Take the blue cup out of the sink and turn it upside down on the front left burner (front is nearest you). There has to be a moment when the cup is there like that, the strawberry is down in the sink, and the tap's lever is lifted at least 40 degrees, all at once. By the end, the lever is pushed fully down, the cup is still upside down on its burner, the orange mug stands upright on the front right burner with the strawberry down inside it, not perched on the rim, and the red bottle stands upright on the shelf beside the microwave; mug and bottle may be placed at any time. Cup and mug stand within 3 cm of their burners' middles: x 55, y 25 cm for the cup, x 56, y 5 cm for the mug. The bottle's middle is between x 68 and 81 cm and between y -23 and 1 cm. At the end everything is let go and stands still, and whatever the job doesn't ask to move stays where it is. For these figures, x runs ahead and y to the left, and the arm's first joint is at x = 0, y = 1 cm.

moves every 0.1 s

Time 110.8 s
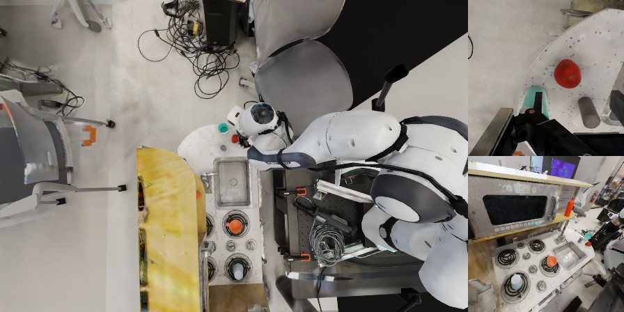C587 R505748288483598497519500402074e589605251

R501498499
R501498499
R501498499
R501498499
R502498499
R502499499
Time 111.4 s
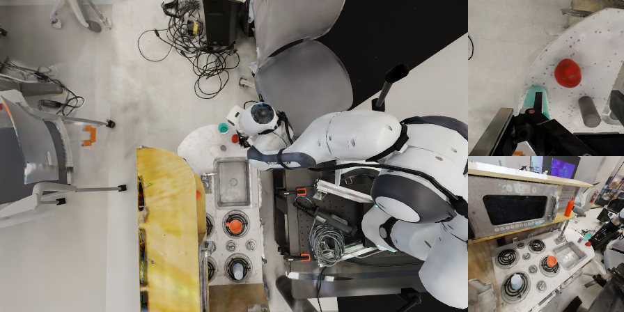C587 R505747289483598497518500402074e589605251

R502499499
R502500499
hold
hold
hold
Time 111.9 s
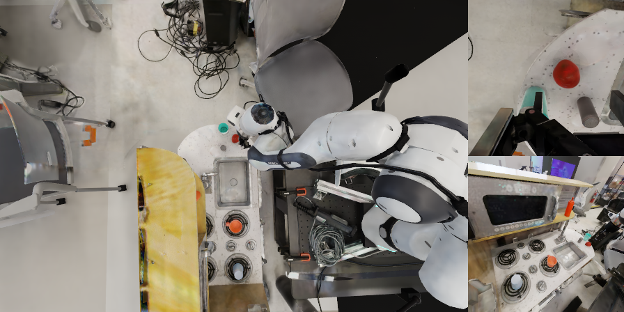C587 R506747288483598497519500402074e589604251

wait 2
R499508501
R497515501
R495533501
R491549502
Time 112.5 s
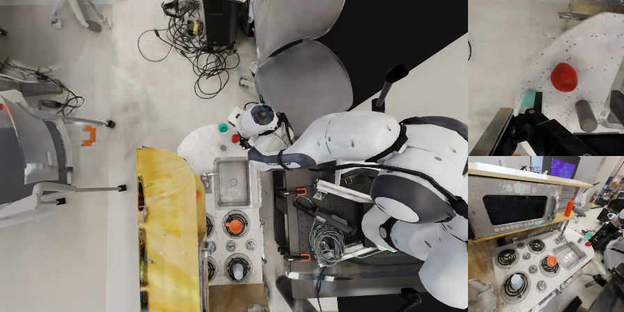C587 R507750287484599496519499402074e589606251

R487556504
R484557507
R483547509502501503500
R484536510502501503500
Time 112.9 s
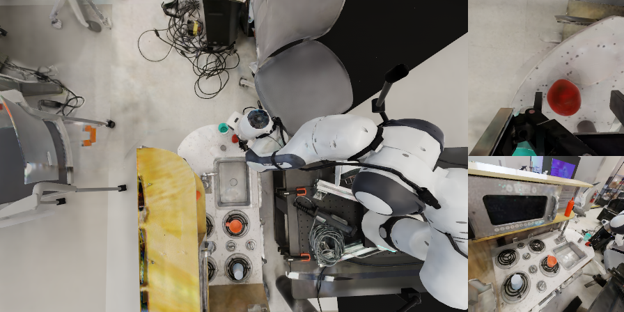C587 R506763286485599495519498402074e585615252

R486524508502501503500
R488515505502501502500
R490511504502501502500
R491509504502501502500
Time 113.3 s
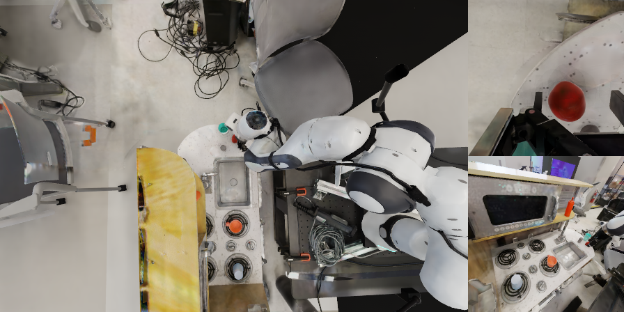C587 R505765286485599495518498402074e584619252

R492509505502500502500
R493509506502500502500
R494509507502500502500
R495509506
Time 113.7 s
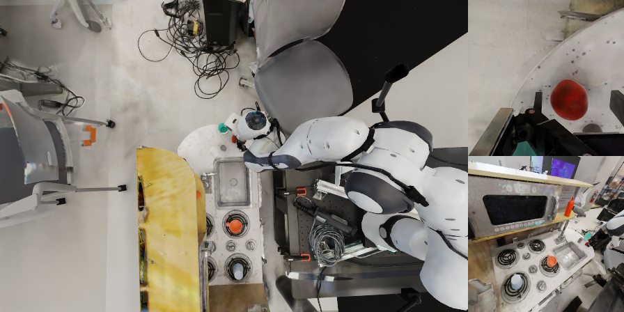C587 R504766286484599496518499402074e584620252

R496508503
R497505502
R498502501
hold
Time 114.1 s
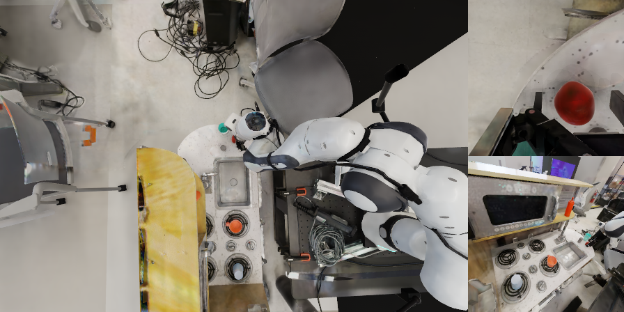C587 R503768287483599497518500402074e583622252

R500497500
R501497499
R502498499
R502498499
R502498499
R502498499
R502498499
R502498499
R502498499
R502498499
R502498499
R502498499
R502499498
R502499498
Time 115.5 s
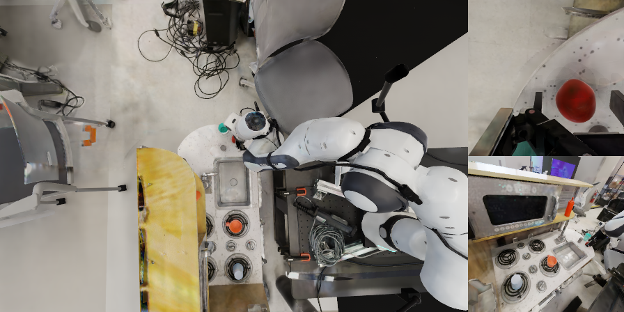C587 R502768287483599497518500402074e583622252

R502499499
hold
hold
hold
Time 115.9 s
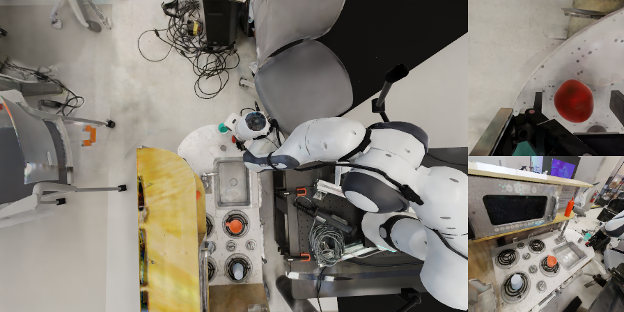C587 R503767287483599497518500402074e583622252

hold
hold
R500501500500500500460
R500501500500500500460
R500501500500500500460
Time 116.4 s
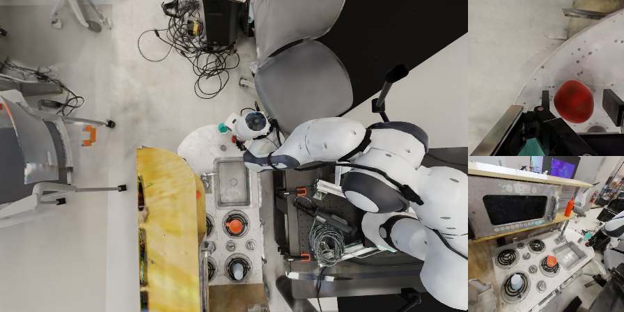C587 R503767287483599497518500402056e583622252

R500501500500500500460
R499500500500500500460
R499500500500500500460
R499501500500500500460
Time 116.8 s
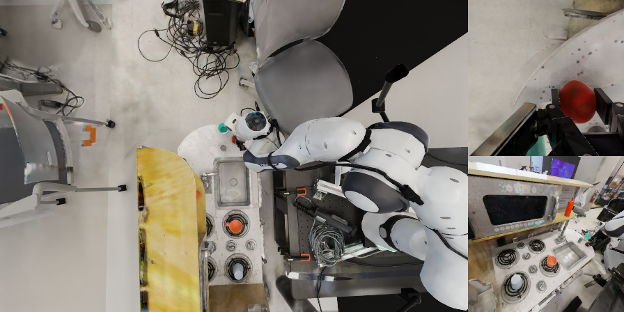C587 R503767287483599497518500402042e583621252

R499501500500500500460
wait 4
R499491500
R499481500
R498469482
R498460464
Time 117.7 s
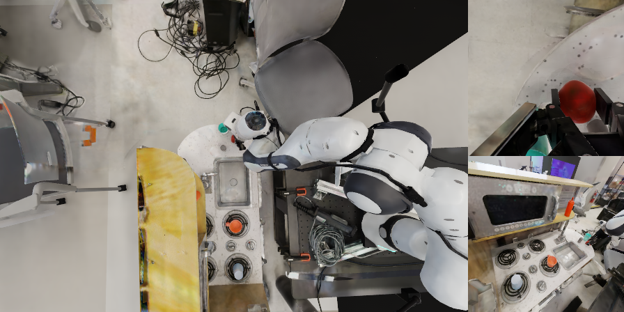C587 R502764286483599498519501402042e583619250

R498468439499501498490
R498478422
R498489413500503498490
R500495413501503499490
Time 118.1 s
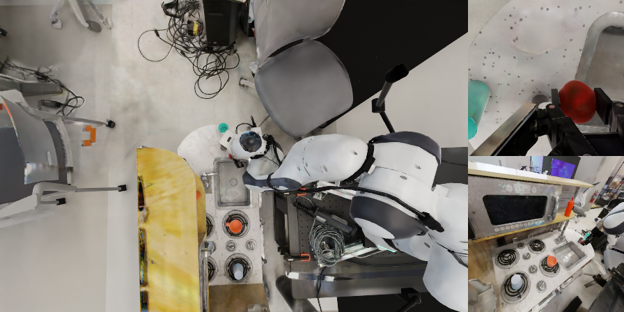C587 R499758264486599496521499402042e579610241

R500499418501504499490
R499500422501504500490
R499511437501504500490
R499523449501504501490
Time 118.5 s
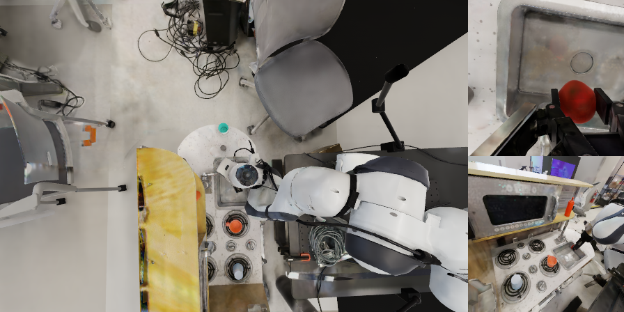C587 R499760242488599496522499402042e573607230

R499535471501504501490
R498545486501505502490
R496550498501505502490
R492552503501504503490
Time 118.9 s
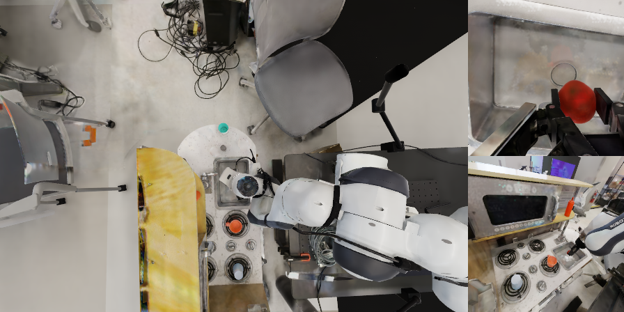C587 R501771233489599497521499402042e568614224

R489547504501504503490
R487541502500504503490
R486531501500503503490
R486523500500503504490
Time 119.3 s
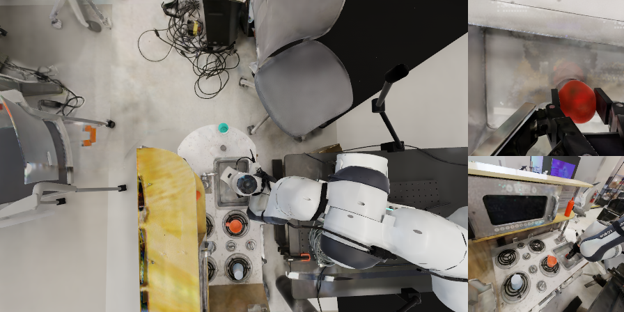C587 R502781234490599497520499402042e567623225

R487515500501503504490
R489509500501503503490
R490506499500503503490
R491505500500503503490
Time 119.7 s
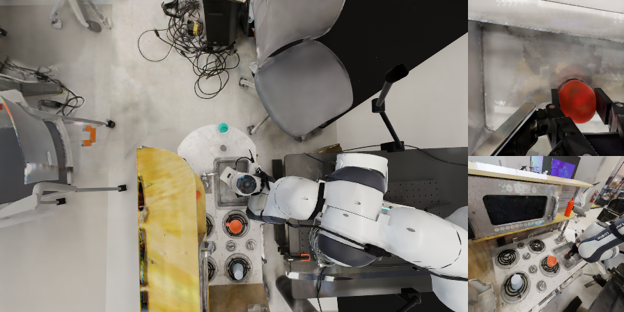C587 R500783234489599497520499402042e566626225

R492505500500503503490
R493505499500503502490
R494505499500503502490
R496504499
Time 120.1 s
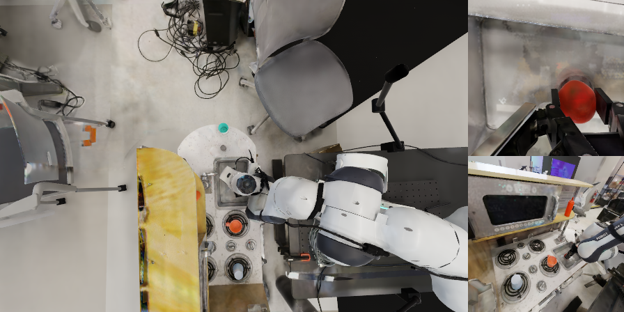C587 R499784234487599497519500402042e566627225

R497503499
R499503499
R500503499
R501503499
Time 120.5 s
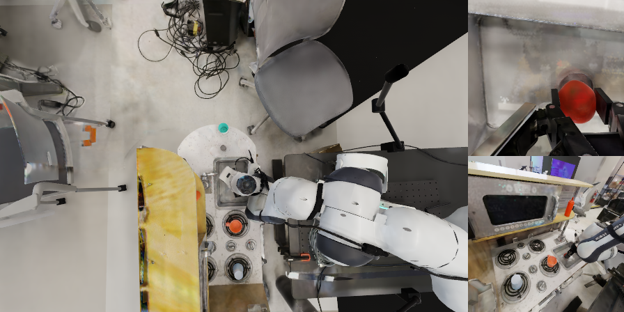C587 R498784234486599497518500402042e566627225

R501503499
R501502499
R501502499500499500524
R501502499500499500524
R502502499500499500524
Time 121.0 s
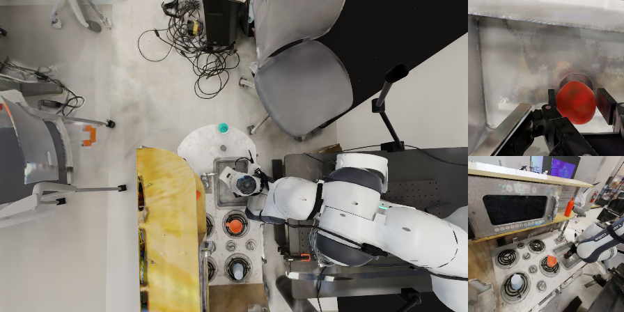C587 R498785234486599497518500402054e566628225

R501501500500499500517
R500498501500499500508
R499496502
R499496501
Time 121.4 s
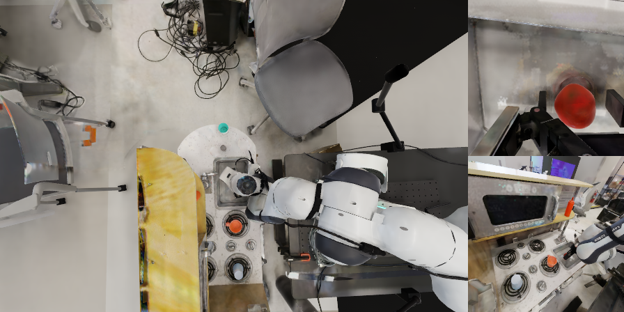C587 R498785234486599497518500402066e566629224

R500496501
R502497500
R502497500
R502497500
R502497500
R502488500
R503480500
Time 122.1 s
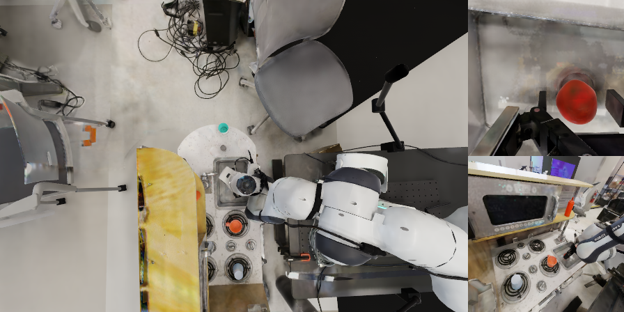C587 R497784234485599498518500402066e566627224

R503458501500500500500
R503440501
R495429509498503508500
R487426516497506515500
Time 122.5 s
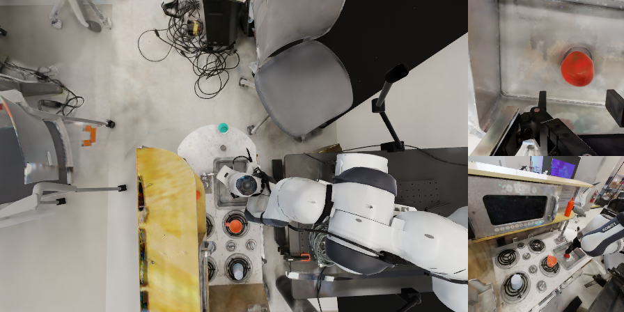C587 R493770236480598498517502401066e568618226

R478440525495508523486
R472457532494509529486
R473485526495507524488
R473508518496506518500
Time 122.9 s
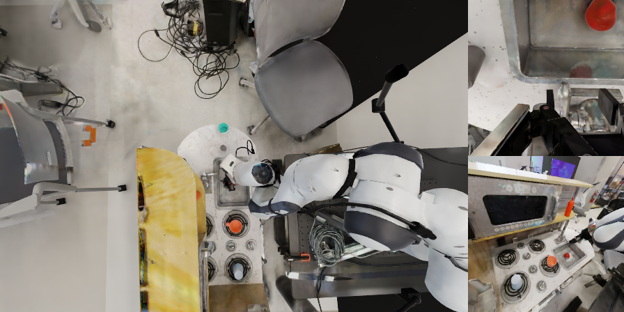C587 R486755244459591497510501400052e576612238

R475524506498504511500
R473530497499502507500
R474529495499501505500
R477525497500501503500
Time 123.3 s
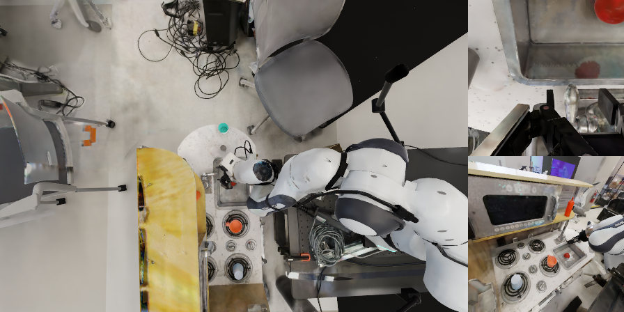C587 R482761245452588496507500400052e575621242

R481519501500501503500
R486515502
R490512503
R492509502
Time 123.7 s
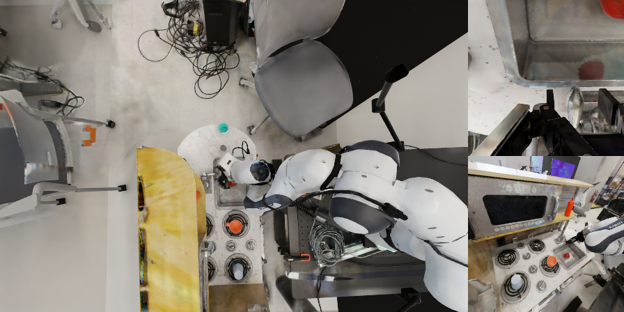C587 R478764246451587497506500400052e574626241

R493507501
R494506500
R495506500
R495506499
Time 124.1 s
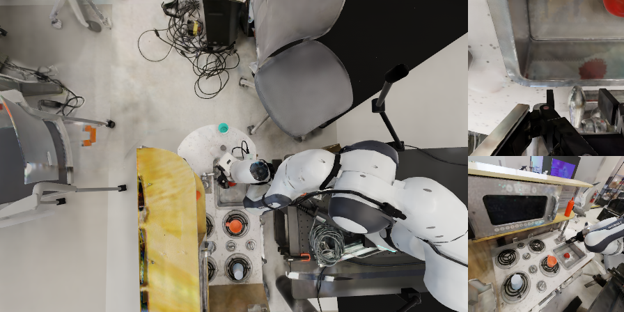C587 R478764246451587497506500400052e574627241

R496506499500500501460
R497505500500500501460
R498503500500500501460
R499501501500500500461
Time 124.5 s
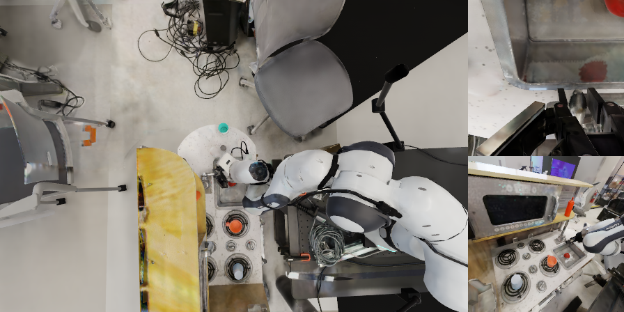C587 R477766245450587496506500400025e574629241

R499499501500500500471
R500498502500500500479
R500498502500500500479
R500498502500500500479
R500498502
R500498502
R500498502
R500498502
R500498502
R500498502
R500498502
R500498502
R500498502
R500498502
R500498502
R500498502
R500498502
R500498502
R500496502
R500495502
R501490501
R502485501
R503481501
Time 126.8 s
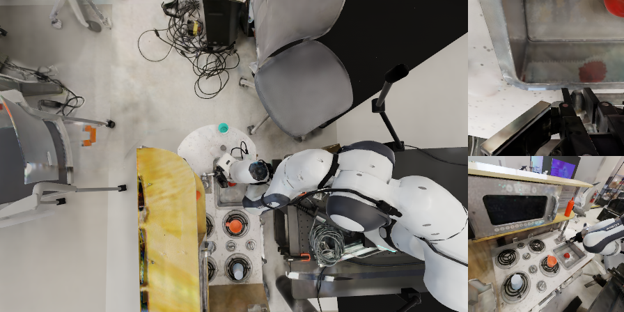C587 R477766245451587496507499400021e574628241

R503476501
R504472500
R504469500
R504468500
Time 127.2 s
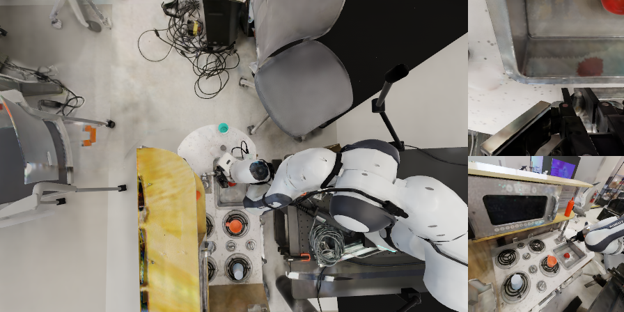C587 R478764245451587496507499400021e575626242

R504468500
R504472499
R505476499
R506482499
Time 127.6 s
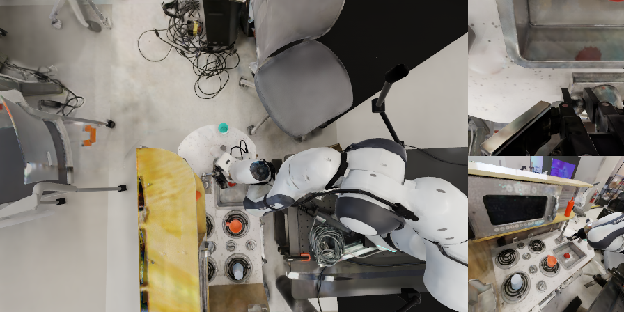C587 R477757245450586496508500400021e576621242

R508486500
R509489500
R509489500
R509489500
R509489500
R510490500
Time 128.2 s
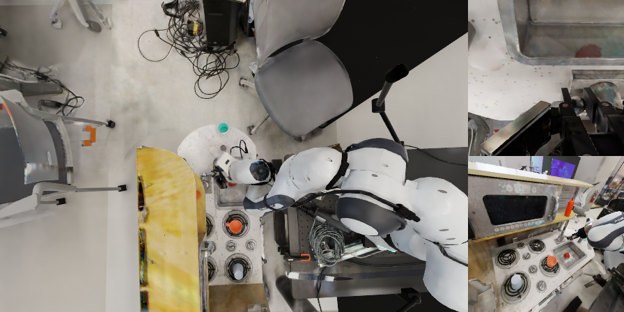C587 R476757245450586496509500400021e576621242

R510490500
R510491500
R510491500
R511492500
R511492500
R511492500
R511493500
R511494500
R511496500
R512500500
R512503500
R512507500
R512511500
R512515500
R513518500
R513522500
R514526500
R515529500
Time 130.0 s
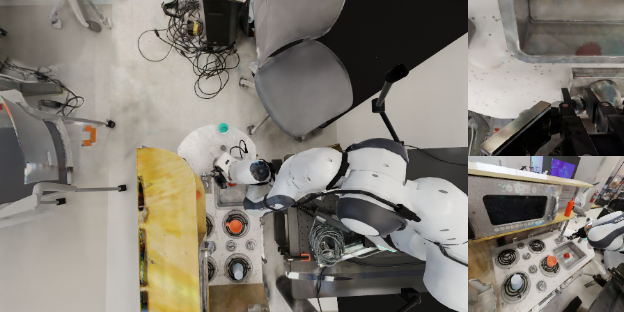C587 R476756245449586496508500400021e576621242

R516533500
R516536500
R516539500500502498490
R514540500
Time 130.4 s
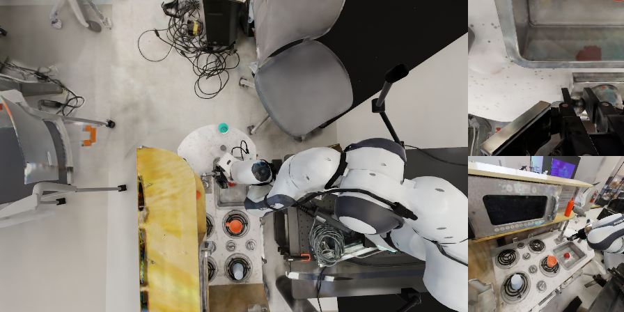C587 R477758245448585496507500400021e576623242

R512541500
R510541500
R508540500
R506539500
